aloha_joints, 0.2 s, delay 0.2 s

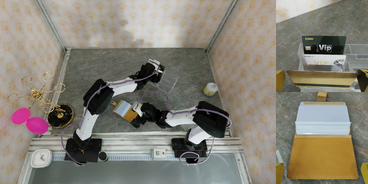R joints 62 87 27 16 3 3, 178 10 37, 39 62 -68, 85 -53 0, 92. L joints -43 123 87 7 -14 -6, 445 -113 130, 75 -45 -48, -52 -85 -1, 84. Camera -189 15 960, 49 -2 -87, -1 -100 2
[-0.749, 2.145, 1.524, 0.116, -0.246, -0.099, 0.91, 1.079, 1.511, 0.478, 0.285, 0.053, 0.049, 0.99]

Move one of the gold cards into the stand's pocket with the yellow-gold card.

[-0.747, 2.180, 1.549, 0.139, -0.242, -0.104, 0.79, 1.079, 1.511, 0.478, 0.285, 0.053, 0.049, 1.00]
